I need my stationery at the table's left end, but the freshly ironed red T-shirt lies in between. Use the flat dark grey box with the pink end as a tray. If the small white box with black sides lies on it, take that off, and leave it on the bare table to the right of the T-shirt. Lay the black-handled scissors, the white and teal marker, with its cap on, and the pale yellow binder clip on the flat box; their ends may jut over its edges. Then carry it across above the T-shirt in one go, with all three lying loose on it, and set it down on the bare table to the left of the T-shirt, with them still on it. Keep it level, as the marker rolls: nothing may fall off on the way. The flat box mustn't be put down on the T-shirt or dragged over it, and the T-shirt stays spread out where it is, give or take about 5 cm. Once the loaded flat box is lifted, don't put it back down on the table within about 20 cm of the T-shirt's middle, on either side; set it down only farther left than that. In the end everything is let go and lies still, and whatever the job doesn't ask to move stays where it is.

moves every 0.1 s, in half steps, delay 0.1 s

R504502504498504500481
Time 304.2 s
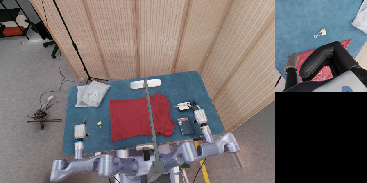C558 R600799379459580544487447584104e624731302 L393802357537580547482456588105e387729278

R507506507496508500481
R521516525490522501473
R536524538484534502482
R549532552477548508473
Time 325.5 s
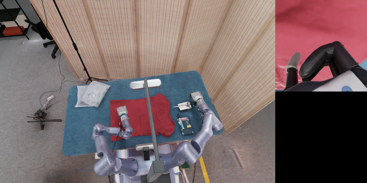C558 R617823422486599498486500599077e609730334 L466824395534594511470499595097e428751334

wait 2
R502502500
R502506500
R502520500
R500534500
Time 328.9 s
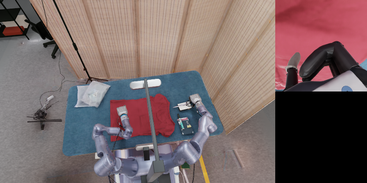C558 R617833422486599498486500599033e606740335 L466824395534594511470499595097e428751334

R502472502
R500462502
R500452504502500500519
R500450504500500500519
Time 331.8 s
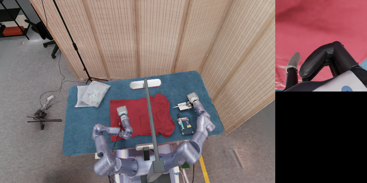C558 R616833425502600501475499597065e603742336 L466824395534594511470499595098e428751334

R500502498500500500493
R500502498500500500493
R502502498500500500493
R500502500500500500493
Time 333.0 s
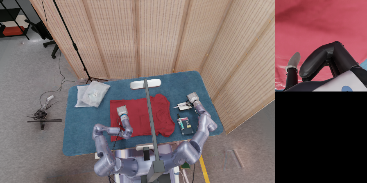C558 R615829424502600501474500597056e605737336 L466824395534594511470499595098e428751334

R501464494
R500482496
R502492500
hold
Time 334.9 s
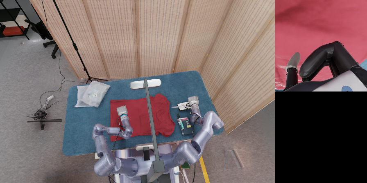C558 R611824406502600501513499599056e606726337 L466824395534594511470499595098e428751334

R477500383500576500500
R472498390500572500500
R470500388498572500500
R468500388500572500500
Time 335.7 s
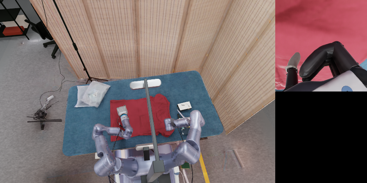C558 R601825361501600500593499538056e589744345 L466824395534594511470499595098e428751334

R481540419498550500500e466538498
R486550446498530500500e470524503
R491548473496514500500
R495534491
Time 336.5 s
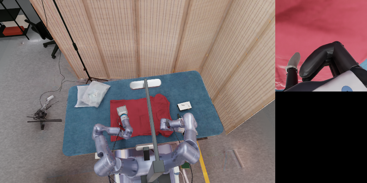C558 R598836349501600498599499514063e581752345 L466824395534594511470499595098e428751334

R500498502502500500520
R498498502502500500512
R498500502500500500505e491492507
R500500502e491492507
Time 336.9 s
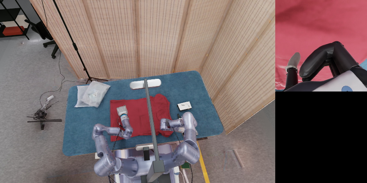C558 R598836349501600498599500513075e580750346 L466824395534594511470499595098e428751334

hold
hold
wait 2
R500492498
R498484500
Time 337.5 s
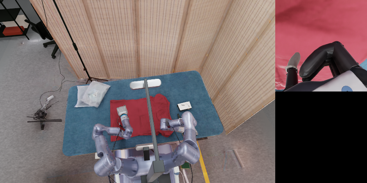C558 R598836349501600498599500513076e580749347 L466824395534594511470499595098e428751334

R497468508504498496509
R494458513509498495509e486464519
R491466523515496492518e468472521
R488480533519496488515
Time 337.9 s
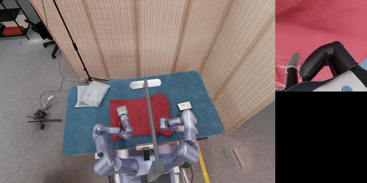C558 R598829352504600506599495514087e578746349 L466824395534594511470499595098e428751334

R485492530517496488514
R487494527517496490510
R492496517511496493507e463492510
R497498508504498496500e467482510
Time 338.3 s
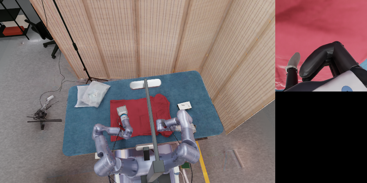C558 R595828357511598517598486515098e571745350 L466824395534594511470499595098e428751334

R498500504
hold
hold
hold
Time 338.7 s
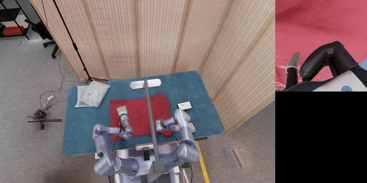C558 R595828357511598518598486515098e568745351 L466824395534594511470499595098e428751334

hold
R500512500
R500524500
R498532498
R500532498
R502532498e480514496
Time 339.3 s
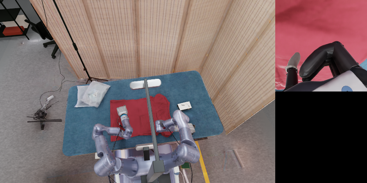C558 R595833358511598518598486515098e566747350 L466824395534594511470499595098e428751334

R502532498e480514496
R506524501500498502500
R514520502497498506500
R514514502497498512500
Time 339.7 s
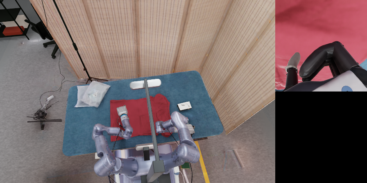C558 R596838358509598517598488516098e566748350 L466824395534594511470499595098e428751334

R510512501496498516500
R506510501498498516500
R502510500498498514500
R500506500499500508474
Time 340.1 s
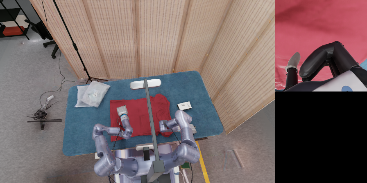C558 R598840358499599516598498518098e571745350 L466824395534594511470499595098e428751334

R500502500500500504474
R500500498500500502486
R500500498500500500487
R500502498500500500487
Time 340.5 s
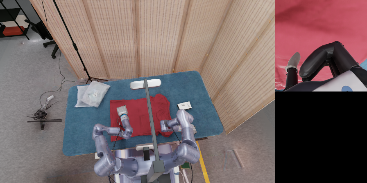C558 R598840358498599516598500518092e573744351 L466824395534594511470499595098e428751334

R500502498500500500487
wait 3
R498494500
R498488500
R494464503500496500490
R489444511500494498490
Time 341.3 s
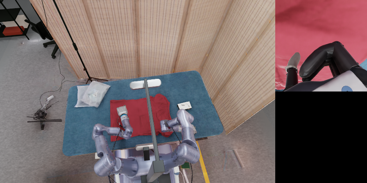C558 R597838357496599515598501519092e573742351 L466824395534594511470499595098e428751334

R473440521502486498490
R459444526502480498490
R440464534502472498490
R429480540502466498490
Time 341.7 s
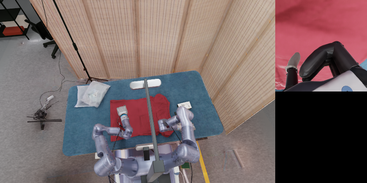C558 R589828362496599515595499531092e569736353 L466824395534594511470499595098e428751334

R415492543500458500490
R410492546502456500490
R406494548502456500490
R408494548502456500490
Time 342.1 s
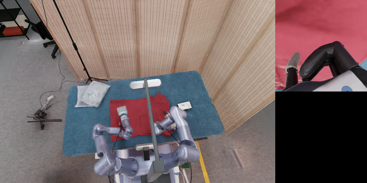C558 R571827370491599513582500557092e558735354 L466824395534594511470499595098e428751334

R408494548502456500490
R408492548502456500490
R406494548504456500490
R406494550504456500490
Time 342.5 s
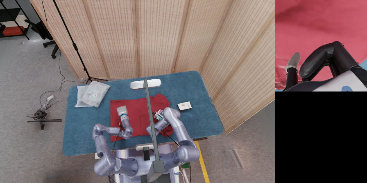C558 R552826379487599510561500580092e549734353 L466824395534594511470499595098e428751334

R406494548502456500490e476494495
R406492550502456500490e482492496
R404494548502456502490
R404492548504456502490
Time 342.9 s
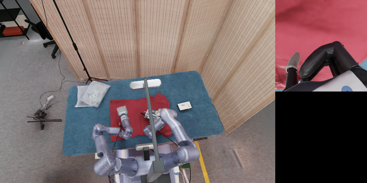C558 R533826388484599505533501594092e544732352 L466824395534594511470499595098e428751334

R410492548504458502490
R410490548502458502490
R423492542502464500490
R431490539504468500490
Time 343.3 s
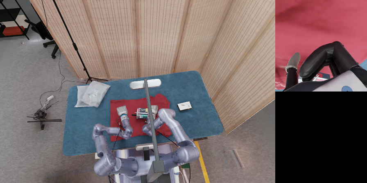C558 R516826396482598500505501600092e541729351 L466824395534594511470499595098e428751334

R451494527502476500490
R461492522502484502490
R480494516502492500490
R489492511502494500490
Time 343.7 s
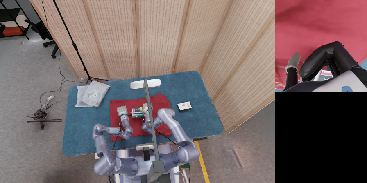C558 R508825399482598498493500600092e541728351 L466824395534594511470499595098e428751334

R495494506
R497494506
R500496504
R500496504
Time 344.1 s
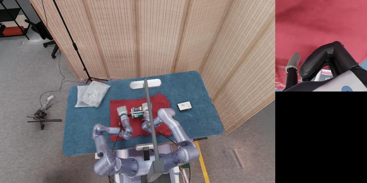C558 R508825400482598498492500600092e541728351 L466824395534594511470499595098e428751334

R500496504
R500496504
R500496504
R500498502
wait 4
R500500500500500504490 L518500502
R500500500499500508490 L536500504
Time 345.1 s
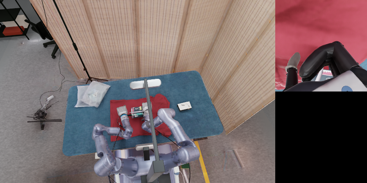C558 R507824400480598499491499600092e541728352 L468824395533594511470499595098e430751334

R504502500499500508490 L548500503
R502502500499500508490 L546500503
R502500498499500506490 L533500508498502500500
L525500511498508500500
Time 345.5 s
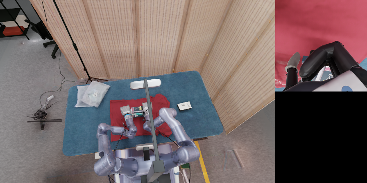C558 R507824400475597498491499600092e543728352 L475824396534594510471500596098e434752336

R502500500500502504490 L519500512500514500500
L515498514500518500500
L517498510500518500500
L523498507502518498500
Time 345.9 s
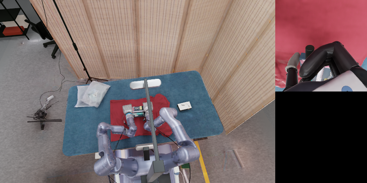C558 R508824401475597499492499600092e544728352 L478824398534594506481501598098e434751336

R496502498 L532498504502516498500
R496502498 L532496502500512500500
L532496500500508500500
L530498499500506498500
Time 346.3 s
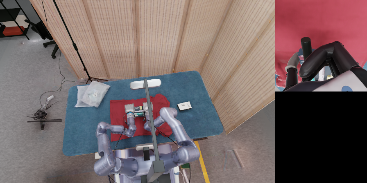C558 R508824401474597499492499600092e544728352 L483824399534594504488500599098e434750337

L522500498500504498474
L514498500500502498474
L510498499500502498483
L510498499500502498483
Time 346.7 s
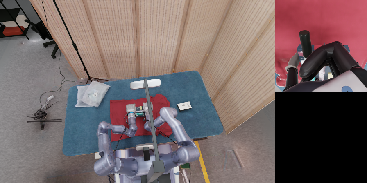C558 R508825400474597499492499600092e544728352 L484824398534594504489500599096e436750337

L510498499500502498483
L510498499
L510498499
L510498499
L508498499
L508498499
L508498499
L508498499
L508498499
L508498499
L508498499
R498500500500498500516 L508498499
R498500500500498500516 L508498499
R498500500500500502511 L508498499
R506500501
